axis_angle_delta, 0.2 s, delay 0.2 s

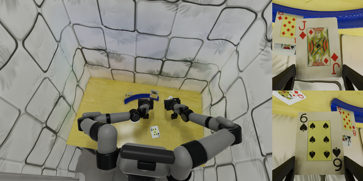R 467 -165 154, 73 24 -65, -33 95 -2, 62. L 454 6 142, 77 4 -63, -10 99 -6, 62. Camera -83 43 1210, 49 3 -87, 11 -99 3

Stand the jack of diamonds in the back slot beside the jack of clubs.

right rotation: -0.14 0.00 -0.99 0.1; gripper: 5.6
left position: 0.2 0.1 -0.7; rotation: 0.47 0.87 -0.18 0.4; gripper: 5.6
